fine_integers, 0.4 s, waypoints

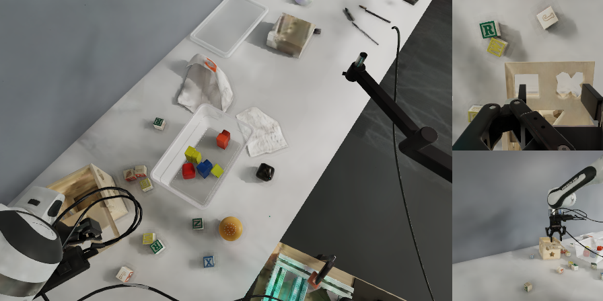R 548 -54 183, -9 -2 -100, 57 82 -7, 63. Camera 228 -170 845, 16 -34 -93, -91 -42 0
54752,-5363,18313,-9272,-29163,697,6253

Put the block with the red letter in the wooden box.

47199,15,8845,-1145,-31323,38,6181
